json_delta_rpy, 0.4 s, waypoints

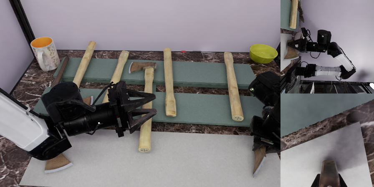R 214 -296 25, 0 1 -100, -39 -92 -1, 23. L 211 25 199, 27 -96 7, 14 11 98, 42. Camera -120 30 562, 71 4 -70, 5 -100 -1

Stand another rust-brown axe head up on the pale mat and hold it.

{"right": {"position": {"x": -7.3, "y": -2.7, "z": 41.4}, "rotation": {"roll": 0.0, "pitch": 0.1, "yaw": -0.2}, "grip": 0.00}, "left": {"rotation": {"roll": -0.3, "pitch": 0.3, "yaw": -0.1}}}
